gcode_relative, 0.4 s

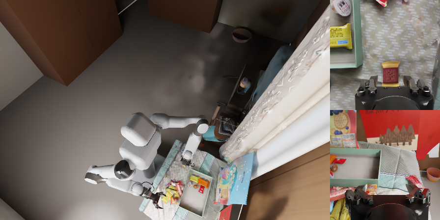R 302 -214 163, 81 10 -57, 13 -99 1, 88. L 305 202 37, 1 -1 -100, -100 -8 0, 55. Camera 367 -347 1858, -25 47 -84, 88 47 0

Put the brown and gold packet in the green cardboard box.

T2 G91 G1 X-1.7 Y-0.7 Z-11.3 A-0.1 B0.1 C0.0 S55.0
